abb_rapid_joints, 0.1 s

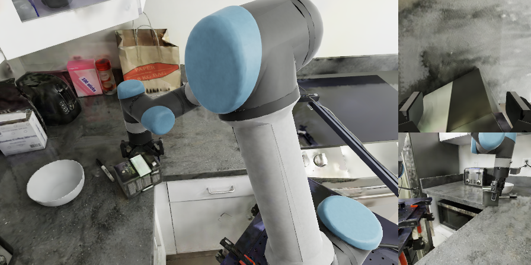R joints -190 -60 105 -131 -88 36, 592 45 51, -6 5 -100, -72 -70 0, 75. Camera 77 386 723, 46 -58 -67, -78 -62 0
MoveAbsJ [-189.6,-60.4,104.5,-130.7,-87.9,36.0], vmax, fine, tool0;
g_MoveTo 75.3;

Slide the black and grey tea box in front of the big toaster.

MoveAbsJ [-187.8,-61.2,105.7,-131.2,-87.8,37.8], vmax, fine, tool0;
